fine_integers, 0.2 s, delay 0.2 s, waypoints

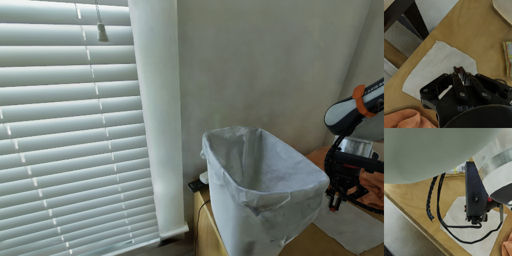R 503 -129 59, -24 32 -92, 79 62 0, 13. Camera 256 429 506, 88 -27 -39, -29 -96 -1
50340,-12936,5878,-12050,-24862,-2558,1284

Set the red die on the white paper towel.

48899,-16238,5412,-12068,-24950,-2487,0
